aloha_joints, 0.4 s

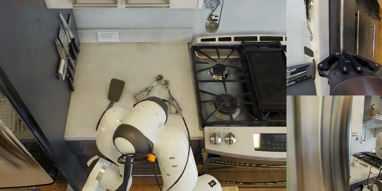R joints 30 31 31 -145 -98 105 69, 344 259 -79, 80 -32 -50, -52 3 -86, 15. Camera -224 158 1245, 56 -2 -83, -4 -100 0
[0.520, 0.538, 0.544, -2.528, -1.714, 1.832, 1.211, 0.17]

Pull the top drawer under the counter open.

[0.531, 0.423, 0.746, -2.665, -1.453, 1.974, 1.173, 0.00]
